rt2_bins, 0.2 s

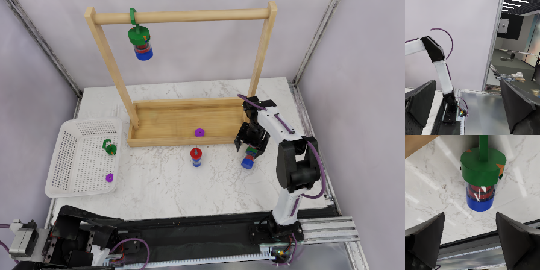R 310 -236 85, -3 0 -100, -50 -87 1, 70. L -44 158 441, 5 -85 53, -99 3 14, 86. Camera -105 -36 965, 50 -2 -87, -6 -100 -1

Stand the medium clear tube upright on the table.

0 130 125 115 128 124 129 47 128 128 128 128 128 128 0
